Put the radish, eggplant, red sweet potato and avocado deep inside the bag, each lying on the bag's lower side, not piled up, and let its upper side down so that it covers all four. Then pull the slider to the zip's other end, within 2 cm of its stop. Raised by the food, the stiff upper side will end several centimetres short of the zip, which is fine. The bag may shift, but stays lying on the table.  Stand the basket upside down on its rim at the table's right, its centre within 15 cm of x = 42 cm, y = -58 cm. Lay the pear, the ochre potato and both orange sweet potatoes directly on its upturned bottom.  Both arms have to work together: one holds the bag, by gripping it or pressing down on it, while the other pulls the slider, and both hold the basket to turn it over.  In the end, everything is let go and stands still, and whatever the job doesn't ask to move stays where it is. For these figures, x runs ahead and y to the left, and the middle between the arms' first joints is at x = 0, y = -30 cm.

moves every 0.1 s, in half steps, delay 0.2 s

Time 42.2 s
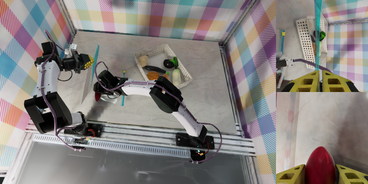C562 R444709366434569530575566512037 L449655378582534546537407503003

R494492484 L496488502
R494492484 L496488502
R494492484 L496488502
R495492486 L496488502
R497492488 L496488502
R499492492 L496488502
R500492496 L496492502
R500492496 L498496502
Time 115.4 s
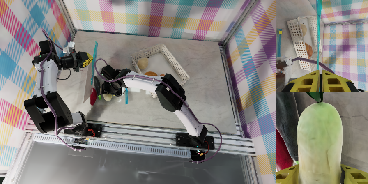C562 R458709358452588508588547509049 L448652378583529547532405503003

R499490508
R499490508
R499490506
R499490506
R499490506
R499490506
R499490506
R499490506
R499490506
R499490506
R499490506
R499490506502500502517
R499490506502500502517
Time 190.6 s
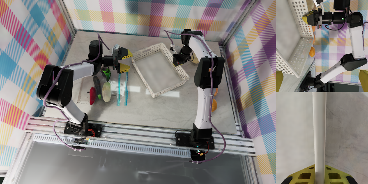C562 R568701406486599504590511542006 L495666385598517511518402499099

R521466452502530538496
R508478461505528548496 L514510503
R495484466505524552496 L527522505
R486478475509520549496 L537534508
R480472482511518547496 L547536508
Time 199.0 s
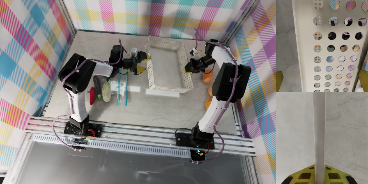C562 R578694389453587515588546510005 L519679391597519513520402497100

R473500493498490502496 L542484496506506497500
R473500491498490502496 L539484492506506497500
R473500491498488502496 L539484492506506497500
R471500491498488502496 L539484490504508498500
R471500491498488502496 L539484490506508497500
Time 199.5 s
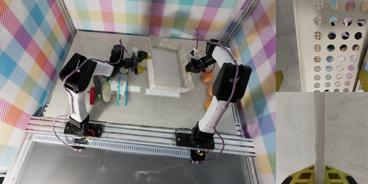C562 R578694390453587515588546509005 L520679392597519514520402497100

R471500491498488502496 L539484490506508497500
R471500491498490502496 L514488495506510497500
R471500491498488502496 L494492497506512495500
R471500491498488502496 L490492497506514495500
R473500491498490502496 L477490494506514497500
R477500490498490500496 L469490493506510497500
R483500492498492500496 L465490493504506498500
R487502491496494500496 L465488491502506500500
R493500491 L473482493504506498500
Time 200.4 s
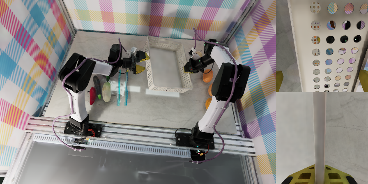C562 R576694390452587514588546512005 L517679391598518510519402496100

R503502492 L477472490508506497500
R507502493 L478472484508506497500
R507502493 L478472480506506497500
R507502493 L480472484506506497500
R507502493 L487472485506504497500
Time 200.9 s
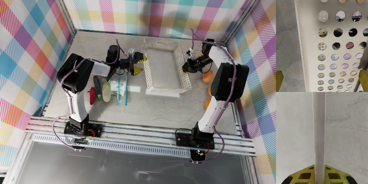C562 R574694389452587513587546515005 L514680390598518509519402496100

R507502493 L492474485504504498500
R507502493 L493478487504504498500
R508502495 L493478493504504498500
R508502497 L491480495
R506500499 L491478495
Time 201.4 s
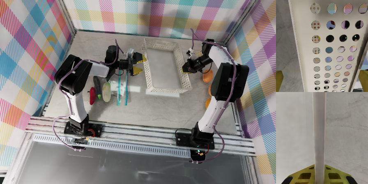C562 R573694389452587512587547514005 L513678388598518509519402496100

R504500502 L491478495
R504500502 L491478495
R504500502 L492478497
R506500501 L491480495
R506500503 L495482494
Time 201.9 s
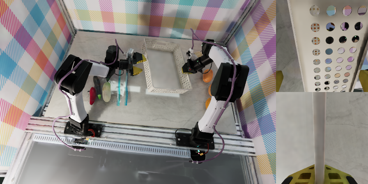C562 R573694388451587511587547514005 L513678388598518509518402496100

R504500504 L495488494
R504500504 L495490494
R504500504 L495490494
R506500503 L495490494
R506500503 L495490494
R504500504 L495488494
R504500504 L495490494
R504500504 L496492496
R504500504 L496496498
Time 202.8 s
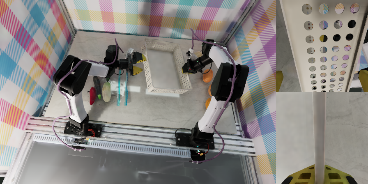C562 R573694388451587511587547514005 L513676387598517508518402495100

R504500504 L496496500
R504500504 L496496500
R504500504 L496496500
R504500504 L496496502
R504500504 L496496502
R504500504 L496496502
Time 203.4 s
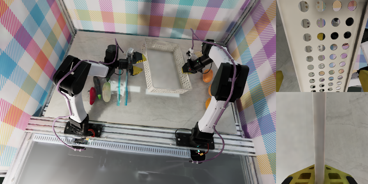C562 R573694388451587511587547514005 L513676387598517508517402495100

R504500504 L496496502
R504500504 L505494506
R504500504 L511492509
L521492514500496500500
L532490517
L528488521502494500500
L534494523500492500500
L532504523496492500500
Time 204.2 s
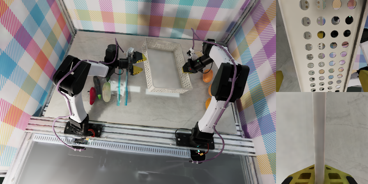C562 R574694388452587511587547514005 L514675387598516508517402493100

L533506525494490501500
L531510525494492501500
L533514527494490503500
R498504498 L535514527496492502500
R498504498 L533514527496492502500
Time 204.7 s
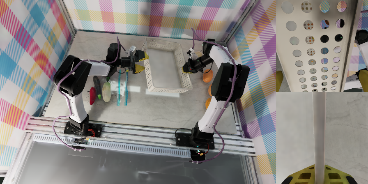C562 R574694389452587512587547514005 L517673388598516509517402494100

R498504498 L528514523496492500500
R498504498 L524514520496494500500
R498504498 L522512518496494500500
R498504498 L522512518496494500500
R498504498 L520512520498494500500
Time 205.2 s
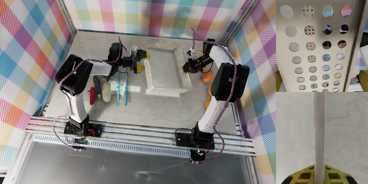C562 R574693389452587512587547513005 L519674389598517510518402495100

R498504498 L520512518498494500500
R500504498 L520512518498494500500
R500504500 L520512518
R502504500 L520512518
R502504500 L520512518
R500504500 L518510516
R500504500 L509502511
R500504498 L503496508
R502504500 L503494506
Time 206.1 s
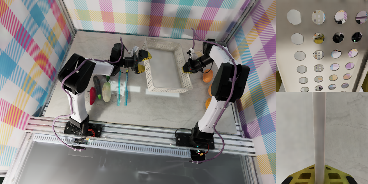C562 R574693389452587512587547513005 L521676391598518512519402497100

R500504500 L502494504
R500504498 L502494504
R500504500 L502496504
R500504500 L502494504
R500504500 L502494504
R502504500 L502496504
R502504500 L502496504
R502504500 L502496504
R500504500 L502496504
R500504500 L502496502
L502496502
R500504500
R502504500
R502504500
L502498502500500500460
L500500502500500500460
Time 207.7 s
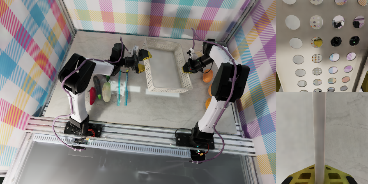C562 R574694389452587512587547513005 L521675391598518513518402496100

L500498500500502500460
L500498500500502500460
L500498500500502500460
hold
hold
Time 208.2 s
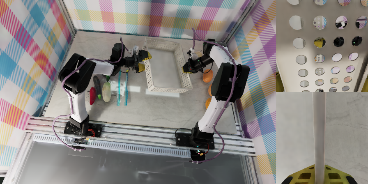C562 R574694389451586512587547513005 L521676392598518513518402497088

R502496504508500499496 L502490500508502499490
R503490508514502499496 L502484502514504499490
R505480514526502497496 L504474504528504497490
R506470520538504496496 L505464506540506496490
R509450529552506495496 L507450507554508495490
R512436539562508494496 L509438511562510494490
R512430545568506493496 L509434513568510493490
R513430549570506493496 L509434513572508495490
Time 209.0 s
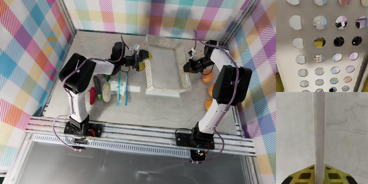C562 R575691390452584527588545517005 L522673393598516512518403481088

R511430553570504495496 L508436515572508495490
R509428555572504495496 L508438515574508495490
R509426555572504495496 L506438518574508495490
R509424555574506495496 L506438518574508497490
R508420558574506495496 L506436518576508497490
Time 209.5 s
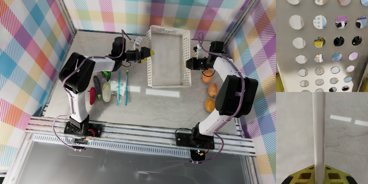C562 R578683397455569556589536527005 L524665396599511512515416448088

R508416560576504495496 L504436520576508497490
R508410562576504495496 L506434520578508496490
R508408560578504494496 L506434520578508498490
R508404558578504496496 L506434518580508498490
R508406558578504496496 L506438518580508500490
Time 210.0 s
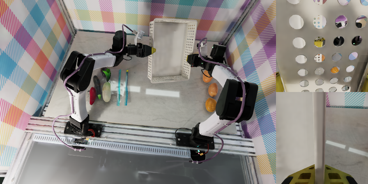C562 R579675407457545578590526534005 L526658401599507511513439422088

R506412560576504499496 L504444520578506500490
R503418556574504499496 L504450520577506503490
R503416552574504501496 L504452518575508505490
R502410546574506501496 L504448516577508507490
R502402544577506503496 L501444514577508507490
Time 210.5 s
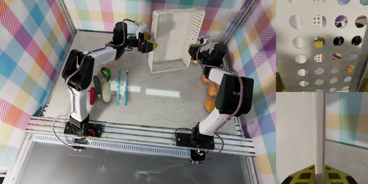C562 R581665418458512590590513541005 L528650407599505512513472405088

R500392542579506502496 L499438514579510506490
R497390536574506501496 L497436512575510507490
R498396524568506501496 L497440506569510505490
R497412512558508500496 L496452498559510506490
R497426506548506501496 L496464496549510505490
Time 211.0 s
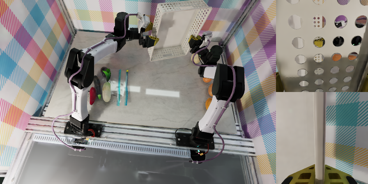C562 R581655429459480589590504543005 L529641413599507513512506401088

R496442500538506500496 L495474494539510504490
R496452498532506501496 L495480494532510503490
R493460495526504501496 L495484492526508503490
R493464495522504502496 L495486490522508502490
R493468493518504500496 L493488491518508500490
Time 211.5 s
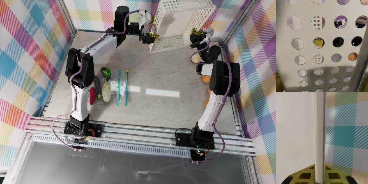C562 R582649431460465585591498542005 L529637415599507513511523403088

R493470493516504500496 L493490491516508500490
R493472491514504501496 L495490490514508501490
R493472491514504501496 L495490490514508501490
R493472493514504501496 L495490490514508501490
R495472492514504501496 L495490490514508499490
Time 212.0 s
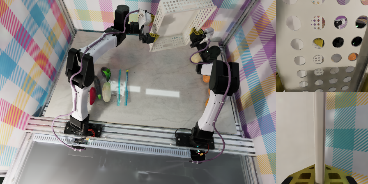C562 R582648432461463584591497541005 L529637415599508513510525404088

R495472492514504501496 L495490490514508499490
R495472492514504501496 L495490490514508499490
R495472492514504501496 L495490490514508499490
R495472492514504501496 L495492490514508499490
R495474492514504501496 L495490490514508499490
R495474492512502501496 L495490490514508499490
R495476492512502501496 L497492490512508499490
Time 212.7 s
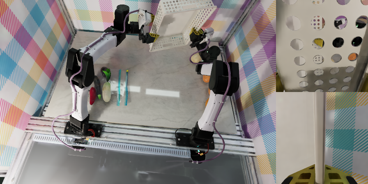C562 R581648431461462584591497541005 L529637415599508512510526404088

R497478492510502501496 L497492490510508499490
R497480494510502499496 L497492490510506499490
R495480494508502499496 L497494490508506499490
R495482494508502501496 L497494490508506499490
R495482494508502501496 L497494490508506499490
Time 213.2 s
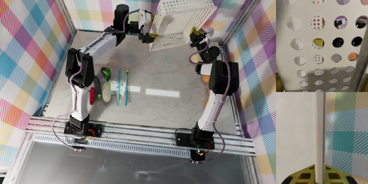C562 R581647431462461584591496540005 L529636415599508512509528404088

R495482494508502501496 L497494490508506499490
R495482494508500501496 L497494490508506499490
R495482494508500501496 L497494490508506499490
R495482494508502499496 L497494490508506499490
R495482494506500499496 L497496492506506499490
R496484496 L499496492506506499490
R498484496 L499496492506504499490
R498484496 L499494492504504500490
R498484496504500502540 L499496492504504500490
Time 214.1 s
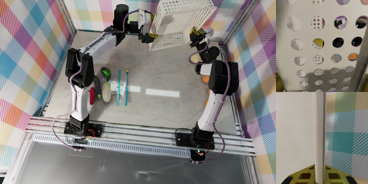C562 R581647431462460583592495540005 L528636415599508511509529405088

R498484496504500502540 L499496492504504500490
R498486496504500502540 L499494492
R506488495504502502517 L499494494
R510488495504502502509 L500494496
R512490495 L500494496
R512490495 L500494496
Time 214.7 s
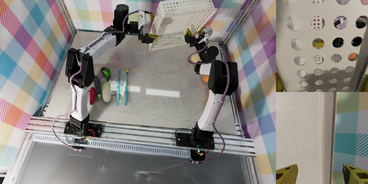C562 R579646431461459583591495541060 L528637414599508510507532405088

R510490497 L500494496
R519498486494504497500 L500494496
R526504475485506493500 L500494496
R542518452471508489500 L500494496
R553524429458510484500 L500494496
R587514421453524488500 L500494496
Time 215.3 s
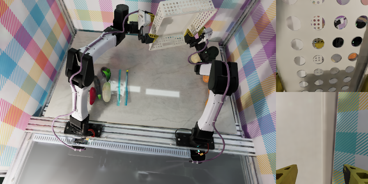C562 R580648429461465585591496541060 L528637414599508510507532405088

R607510425447536493500 L500494498
R616522429444546499500 L499510494510502501490
R622540430438554504500 L499526490520502504490
R625560418434560506500 L499552486537502508490
R623574404432564507500 L498566482549504511490
